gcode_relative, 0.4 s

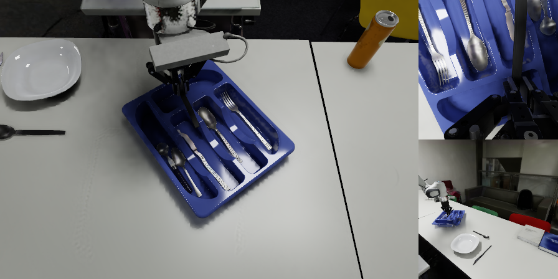R 558 49 117, 13 0 -99, 35 -94 4, 11. Camera 937 108 610, -45 1 -89, 1 100 1

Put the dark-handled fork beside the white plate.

G91 G1 X-18.1 Y-42.3 Z0.0 A-0.6 B1.7 C-4.0 S0.5
